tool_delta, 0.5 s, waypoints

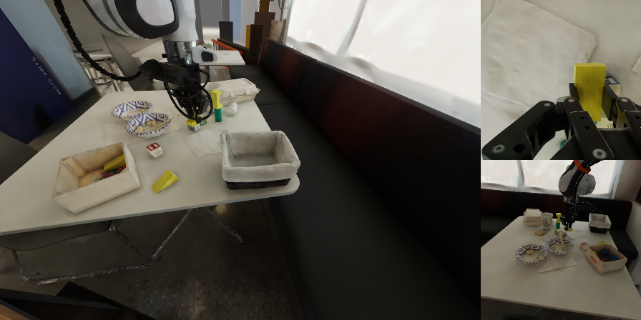R -150 270 485, -1 100 -1, -87 -1 50, 29. Camera 329, 2 69 72, 100 -3 0

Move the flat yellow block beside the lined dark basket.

R612409510500499514472
